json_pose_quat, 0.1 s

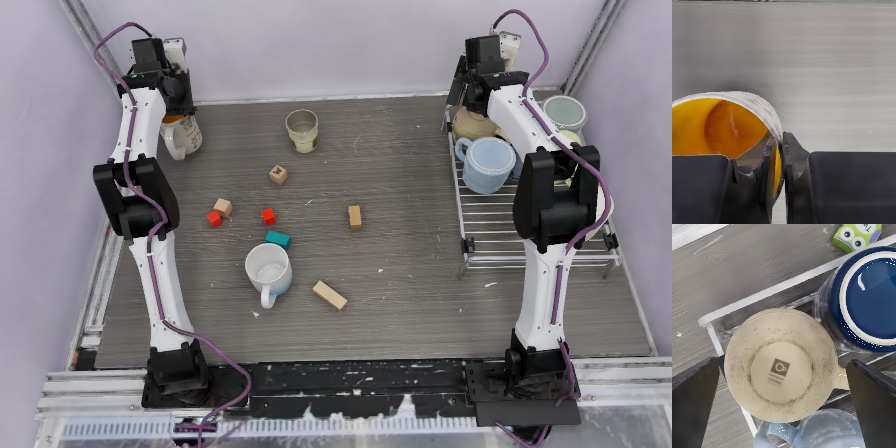R 564 -296 158, 69 -33 -65, -42 -91 1, 89. L 612 373 131, 69 -1 -73, 2 -100 2, 7. Camera -178 0 942, 50 3 -87, -1 -100 -5
{"right": {"position": [0.564, -0.296, 0.158], "rotation": [0.095, 0.886, -0.194, 0.410], "gripper": 0.089}, "left": {"position": [0.612, 0.373, 0.131], "rotation": [0.009, 0.929, 0.012, 0.370], "gripper": 0.007}}

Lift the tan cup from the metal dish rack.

{"right": {"position": [0.563, -0.294, 0.140], "rotation": [0.091, 0.885, -0.196, 0.411]}, "left": {"position": [0.613, 0.372, 0.113], "rotation": [0.008, 0.930, 0.011, 0.367], "gripper": 0.000}}
